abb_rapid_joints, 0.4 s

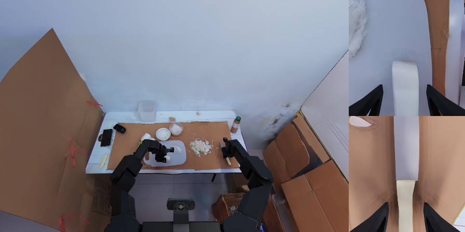R joints -61 35 78 -44 -77 1 70, 554 -361 17, 0 1 -100, 17 -99 -1, 43. L joints 56 -16 -54 46 34 -68 -52, 532 93 41, 1 -35 -94, -100 0 -1, 55. Camera -74 16 1183, 66 1 -75, 0 -100 -1
T_ROB_R: MoveAbsJ [-61.0,35.2,77.7,-44.0,-77.0,1.3,69.9], vmax, fine, tool0;
T_ROB_R: g_MoveTo 42.6;
T_ROB_L: MoveAbsJ [56.4,-16.2,-53.8,45.7,33.7,-67.6,-52.1], vmax, fine, tool0;
T_ROB_L: g_MoveTo 54.7;

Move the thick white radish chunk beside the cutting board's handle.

T_ROB_R: MoveAbsJ [-63.4,41.4,76.8,-57.6,-77.8,-5.6,75.4], vmax, fine, tool0;
T_ROB_R: g_MoveTo 44.2;
T_ROB_L: MoveAbsJ [57.2,-18.4,-53.2,49.1,41.5,-68.0,-59.6], vmax, fine, tool0;
T_ROB_L: g_MoveTo 55.2;
